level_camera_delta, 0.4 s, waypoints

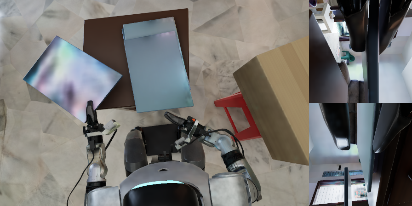R 12 771 54, -89 1 46, 0 100 0, 29. L -252 736 84, -17 1 98, -1 -100 1, 12. Camera 1570, -5 99 13, 100 5 0

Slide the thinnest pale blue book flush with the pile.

R506500518500504500501 L500500500500500500488
